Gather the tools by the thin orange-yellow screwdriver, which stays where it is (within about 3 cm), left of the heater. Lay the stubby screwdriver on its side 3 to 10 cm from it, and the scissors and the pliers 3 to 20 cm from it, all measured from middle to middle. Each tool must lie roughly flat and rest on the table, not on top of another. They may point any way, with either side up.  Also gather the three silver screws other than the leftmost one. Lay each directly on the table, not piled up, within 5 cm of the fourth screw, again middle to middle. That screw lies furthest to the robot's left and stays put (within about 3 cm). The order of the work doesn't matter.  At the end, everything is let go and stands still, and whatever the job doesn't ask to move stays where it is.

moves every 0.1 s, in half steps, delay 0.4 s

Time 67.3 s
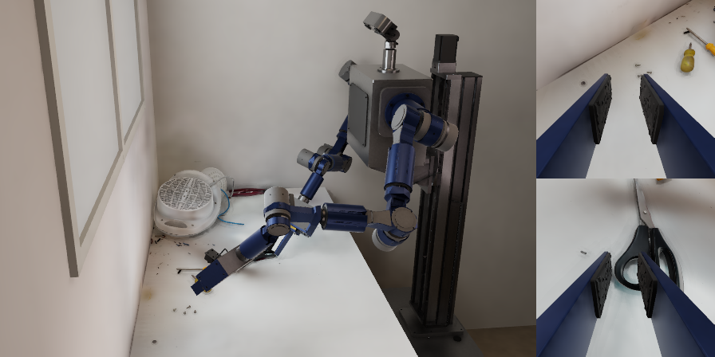C520 R502705658448574458424482563024e565665757 L457680562440569540555500583026e572634550

hold
hold
R498496500498500500500e504502502
R498488502492502497500e514504503
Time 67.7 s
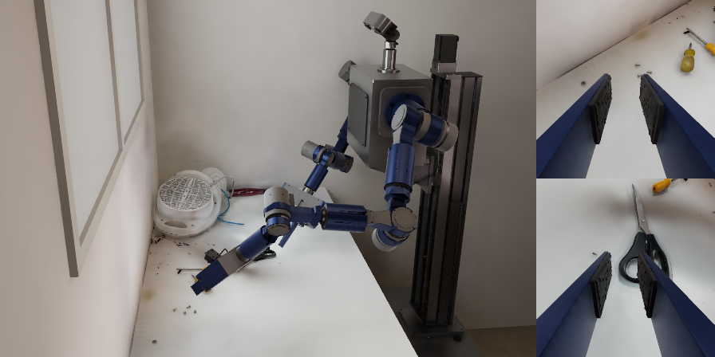C520 R505700659448574458424482563024e567666757 L457680562440569540555500583026e572634550

R493476505484506494500e528508505
R484466517479510492500e543512508
R470462535475516491500e555512509
R454464562473522493500e565512512
R438474596475530493500e573510515
R428488638478538496500e579506516
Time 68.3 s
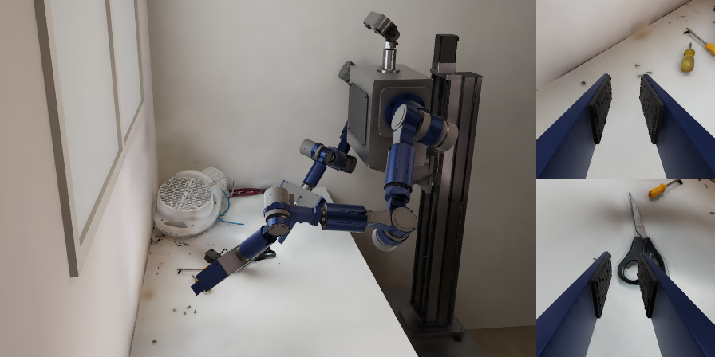C520 R504695661449571452426492567024e572667758 L457680562440569540555500583026e572634550

R426506680486542499500e585502518
R434526717496546502500e585498518
R454538745506548503500e582492520
R478544761516548502500e578488520
